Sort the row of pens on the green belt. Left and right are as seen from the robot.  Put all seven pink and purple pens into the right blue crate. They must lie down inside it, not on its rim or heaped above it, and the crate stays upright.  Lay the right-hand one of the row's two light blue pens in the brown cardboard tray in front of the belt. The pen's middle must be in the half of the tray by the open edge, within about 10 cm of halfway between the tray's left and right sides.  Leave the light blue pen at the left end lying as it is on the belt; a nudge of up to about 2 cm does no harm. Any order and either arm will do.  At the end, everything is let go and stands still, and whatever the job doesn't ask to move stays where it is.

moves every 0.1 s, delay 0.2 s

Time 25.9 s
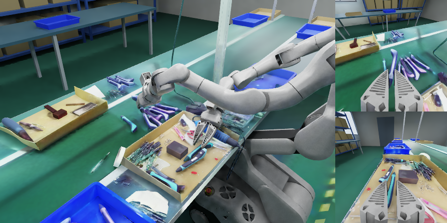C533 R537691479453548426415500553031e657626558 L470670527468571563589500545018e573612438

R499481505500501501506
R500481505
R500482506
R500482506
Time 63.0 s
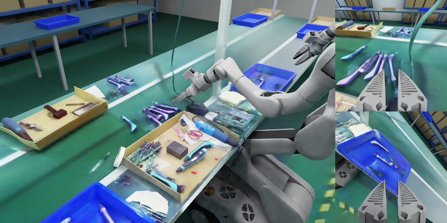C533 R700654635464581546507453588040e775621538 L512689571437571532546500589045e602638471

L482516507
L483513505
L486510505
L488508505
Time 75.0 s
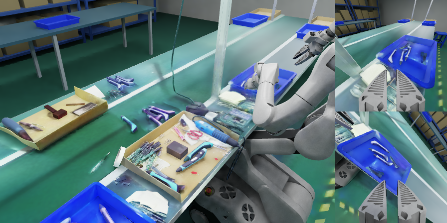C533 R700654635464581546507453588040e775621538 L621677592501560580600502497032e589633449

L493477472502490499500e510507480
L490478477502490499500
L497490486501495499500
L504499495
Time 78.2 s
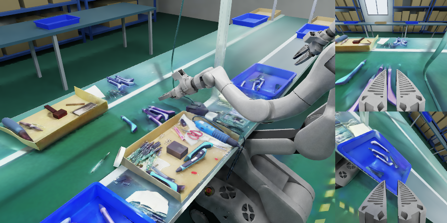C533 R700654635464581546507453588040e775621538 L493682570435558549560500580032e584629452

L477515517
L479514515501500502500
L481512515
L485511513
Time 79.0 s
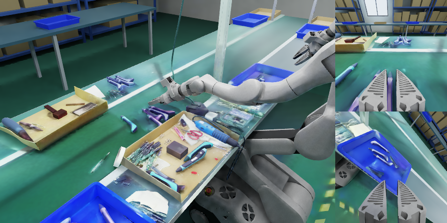C533 R700654635464581546507453588040e775621538 L479696580434556549560501580032e580617471

L498506504
L499506503
L500505502
L502502504
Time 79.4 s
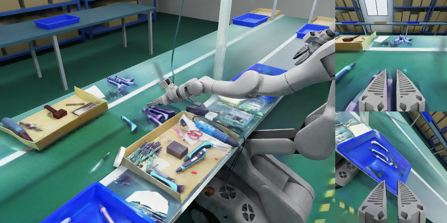C533 R700654635464581546507453588040e775621538 L477699581434556549560501580032e580612477

L504500505
L507499505
L510500504
L512504495
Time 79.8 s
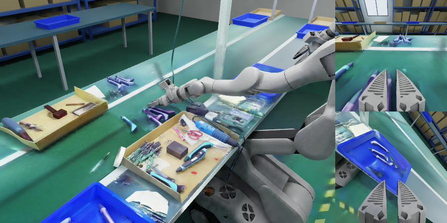C533 R700654635464581546507453588040e775621538 L478699583433556550560501580032e581611480

L512505490
L509507488
L508507489499500498500
L508508490
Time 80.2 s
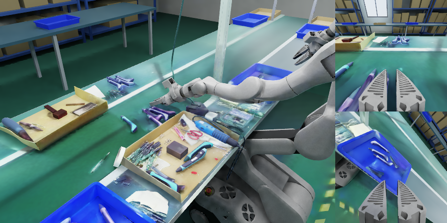C533 R700654635464581546507453588040e775621538 L481698583433555550560501580032e582617473

L508508491
L507508492
L507508492
L508508492
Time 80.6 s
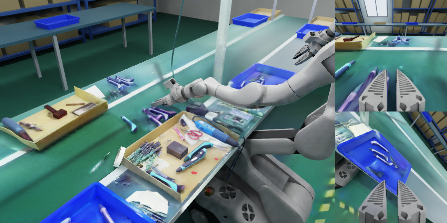C533 R700654635464581546507453588040e775621538 L483698581433555550560500580032e582621469

L508508492498500498500
L506508493
L504508495
L503508496
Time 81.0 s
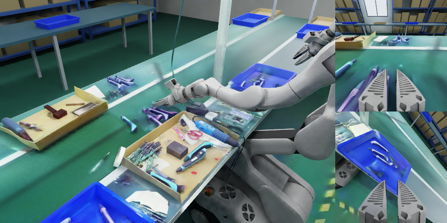C533 R700654635464581546507453588040e775621538 L485697579434556550560500580032e583623466

L503508496
L503508496
L503508496
L503507496
L503507496
L503507496
L503507496
L503507497
L503507497
L503507497
L503507497
L503507497
L503503497
L503498497498499498500
L506495494
L508491492
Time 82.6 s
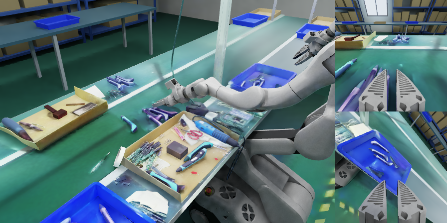C533 R700654635464581546507453588040e775621538 L485697579434557549560500580032e583623465

L506492493
L503495495
L502496496
L502495496
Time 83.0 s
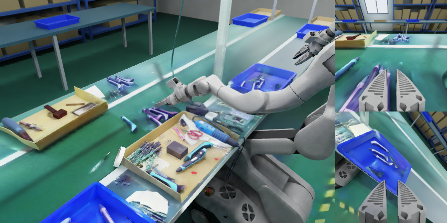C533 R700654635464581546507453588040e775621538 L488696576435559548560501580032e583625461

L503495497
L502496498
L500496499
L498496500
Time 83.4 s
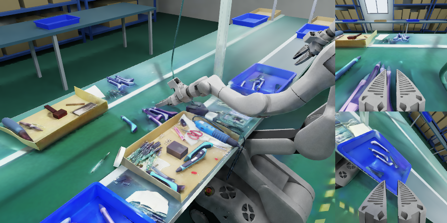C533 R700654635464581546507453588040e775621538 L490696574435559548560501580032e584627459

L498496501
L498496501
L498496501
L499496501
L499497501
hold
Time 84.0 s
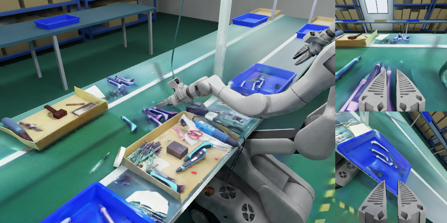C533 R700654635464581546507453588040e775621538 L490695574435559548560501580032e584627458

hold
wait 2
L492500506
L485501512501500501500
L481501517
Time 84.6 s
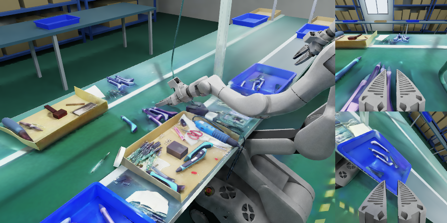C533 R700654635464581546507453588040e775621538 L489695574435558548559501580032e584626459

L481502517
L483503516
L486504515
L491505511
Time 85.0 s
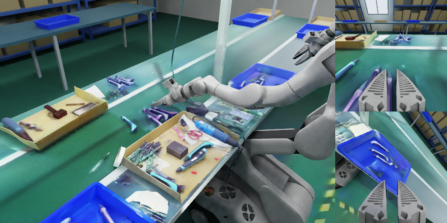C533 R700654635464581546507453588040e775621538 L482697578434558548559500581032e581620468

L494505508
L498504505
L500503504e502492511
L502503503
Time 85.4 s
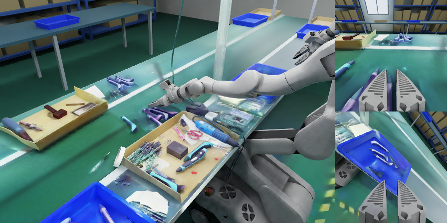C533 R700654635464581546507453588040e775621538 L478700581434557548559500581032e580612478

L509504507
L507502504
L507501503
L508503501
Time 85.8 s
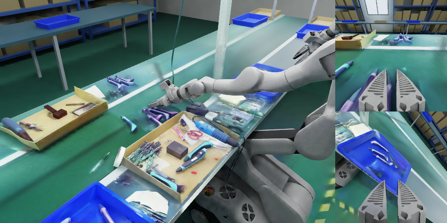C533 R700654635464581546507453588040e775621538 L478701583434557549559500580032e581611480

L508503500
L508504500e499505493
L505504499e498500496
L501502496
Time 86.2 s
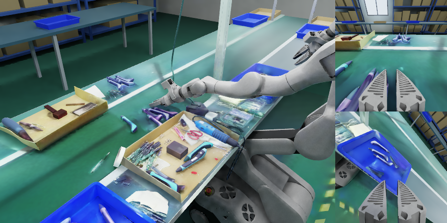C533 R700654635464581546507453588040e775621538 L481700584434557549560500580032e582615478

L504501497
L506503499
L504504498
L503504498
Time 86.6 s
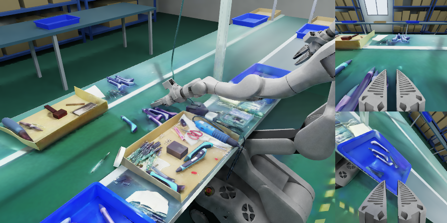C533 R700654635464581546507453588040e775621538 L482700584434557549560500580032e582616476

L502503499
L502503499
L502503499
L501502499
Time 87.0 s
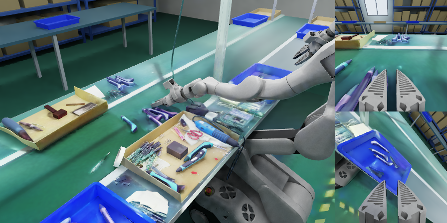C533 R700654635464581546507453588040e775621538 L482700583434557549560500580032e582617475

L501502499
L501502499
L501502500
L501502500
hold
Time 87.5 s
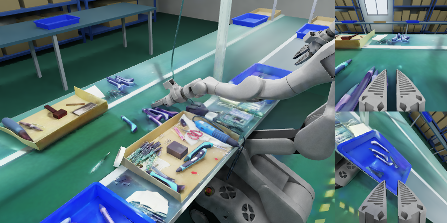C533 R700654635464581546507453588040e775621538 L483700583434557549560501580032e582617475

hold
hold
L502496499
L503492498
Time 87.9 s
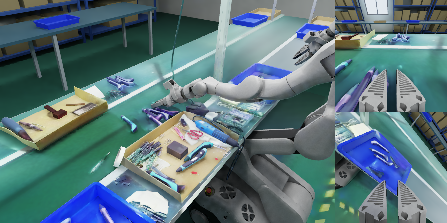C533 R700654635464581546507453588040e775621538 L482701583434557549560501580032e582617475

L507486491
L511480484500500500500
L512484483
L510491487499500500500
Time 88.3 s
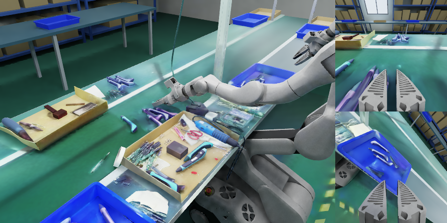C533 R700654635464581546507453588040e775621538 L485697581434558548559500580032e583621470

L508494491
L505492494500500500500
L504493495
L502494496
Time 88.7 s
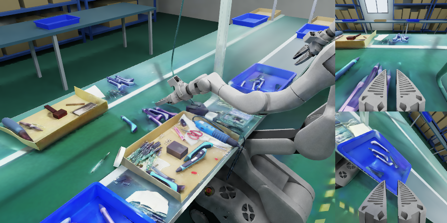C533 R700654635464581546507453588040e775621538 L490694576435559548559501580032e584626461

L502494497500500500500
L501494496
L501493497
L502494497
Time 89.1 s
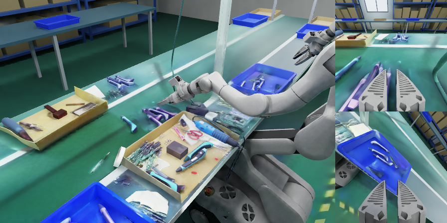C533 R700654635464581546507453588040e775621538 L492693574436560547560501580032e585628459

L500495499
L498496500
L498496501
L498496501
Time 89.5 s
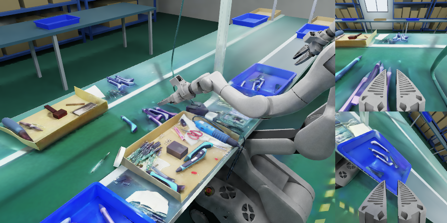C533 R700654635464581546507453588040e775621538 L493692573436560547560501580032e585629457

L498495501
L498496501
L498497500
L498498500
hold
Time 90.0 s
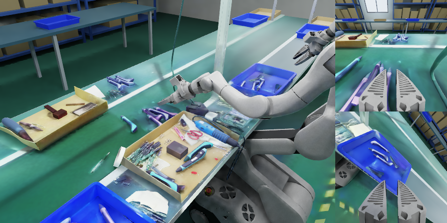C533 R700654635464581546507453588040e775621538 L493692573436560547560501580032e585628457

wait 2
L500504497497504496500
L499508494494507492500
L496510494492504491500
L496510498492501491500
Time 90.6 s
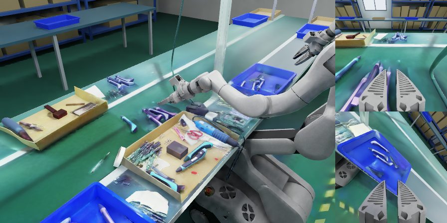C533 R700654635464581546507453588040e775621538 L493693573440563548562500578032e584626458

L498508505496501494500
L498505507
L498506504
L498505503
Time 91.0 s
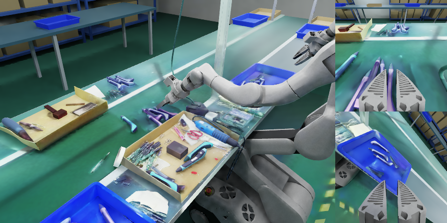C533 R700654635464581546507453588040e775621538 L491697572447573544564500577032e578618463

L498505503
L499505504
L500503503
L500503503
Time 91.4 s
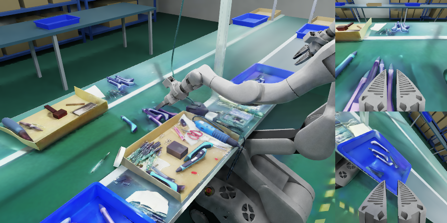C533 R700654635464581546507453588040e775621538 L490699572448573544564500577032e578617465

L500504503
L501503503
L501502502
hold
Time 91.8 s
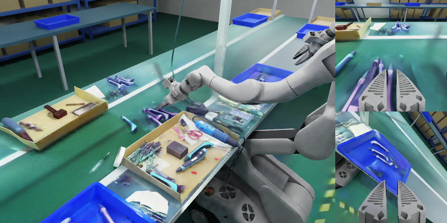C533 R700654635464581546507453588040e775621538 L490701573448573544564500577032e578616466

hold
hold
L501501501499500500467
L501500500499500500467
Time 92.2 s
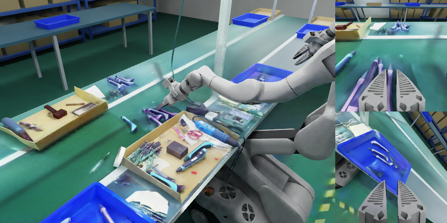C533 R700654635464581546507453588040e775621538 L490701573448573544564500577032e578616467

L501500500499500500482
L500500500500500500483
L500500500500500500483
L502490498
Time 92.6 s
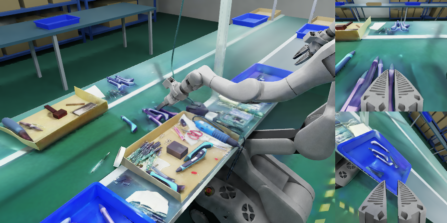C533 R700654635464581546507453588040e775621538 L490701574448573544564500577018e578616467

L504480497
L506475497
L507475496
L507474497
L507474497
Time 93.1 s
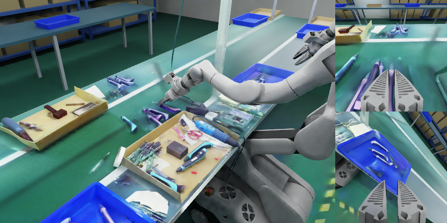C533 R700654635464581546507453588040e775621538 L492693573447573544564500577018e578617465

L507475497
L506476497
L504487499
L503497501
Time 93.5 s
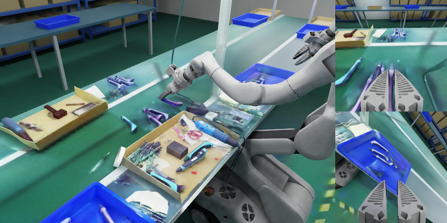C533 R700654635464581546507453588040e775621538 L494682572447573543564501577018e578618463

L502500501
L502500501
L502500501
L502500501
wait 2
